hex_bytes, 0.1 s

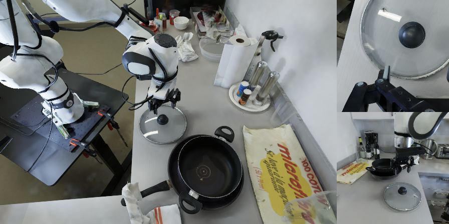R -22 625 481, -4 100 0, 90 3 43, 81. Camera 778, -1 80 60, 100 1 0

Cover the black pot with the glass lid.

83A80A86C800800800133
